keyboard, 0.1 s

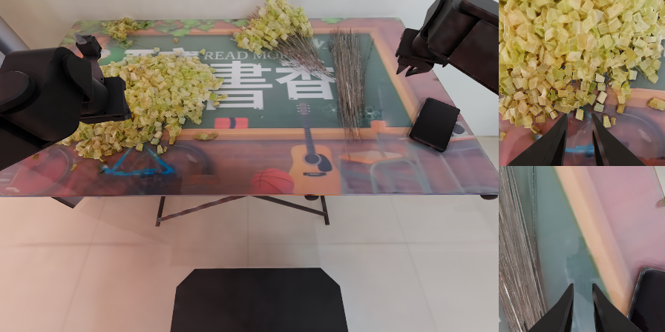R 388 368 488, 13 94 32, 92 0 -38, 19. L -268 343 322, -3 90 43, 99 -2 11, 24. Base. Camera 441, -1 87 50, 100 1 0

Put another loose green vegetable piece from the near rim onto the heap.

L> d2 f2 s5
